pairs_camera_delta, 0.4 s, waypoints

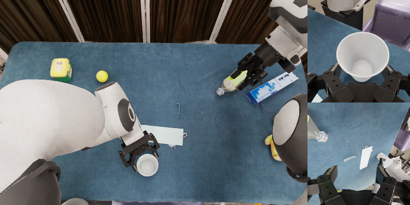R 296 -75 756, -58 62 53, -7 61 -79, 72. L -28 222 781, 36 83 43, -86 48 -19, 76. Camera 859, 0 -37 -93

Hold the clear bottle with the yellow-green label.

R: position x=+15 y=-11 z=+29 rotation rx=+11.7 ry=+5.7 rz=-17.6 grip=+12 | L: position x=-9 y=-21 z=-11 grip=+9
